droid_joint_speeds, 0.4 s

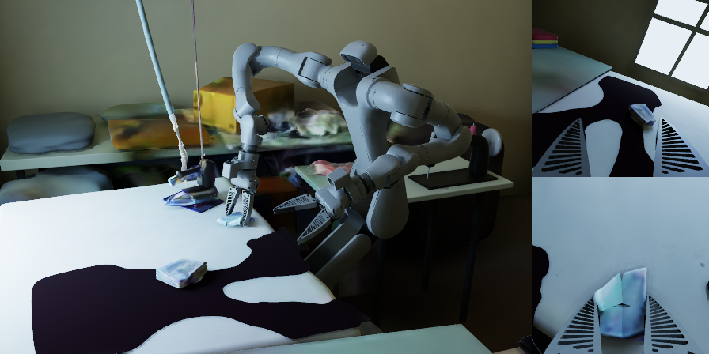R joints 45 -64 -146 -140 126 -23 -49, 222 -168 17, 24 10 -96, 40 -92 0, 78. L joints 141 -18 -9 -168 -16 31 -12, 222 258 174, 94 0 -35, 11 -94 31, 119. Base. Camera 812 1511 820, -36 -87 -34, -92 39 0

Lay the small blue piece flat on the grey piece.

[0.17, -0.07, 0.01, -0.06, 0.14, -0.11, -0.04, 0.44, 0.00, 0.00, 0.00, 0.00, 0.00, 0.00, 0.00, 0.00, 0.000, 0.000, 0.000]
